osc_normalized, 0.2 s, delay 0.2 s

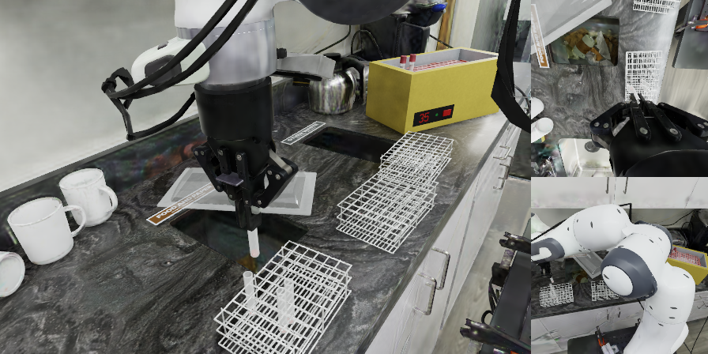R 389 458 162, 1 -2 -100, -98 -18 -1, 12. Camera 105 671 414, 66 -57 -49, -68 -73 -7

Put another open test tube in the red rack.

[0.058, -0.356, 0.048, 0.007, -0.003, -0.111, 1.00]
